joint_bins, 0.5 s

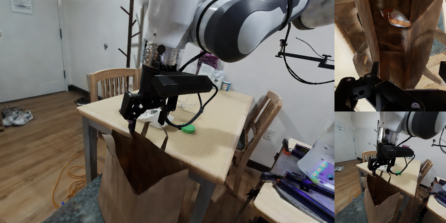R joints 29 34 33 -91 -28 121 80, 419 564 166, 12 -2 -99, 15 99 0, 87. Camera 131 839 395, 58 -71 -40, -72 -68 16

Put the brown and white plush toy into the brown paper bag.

129 128 127 128 129 128 128 255
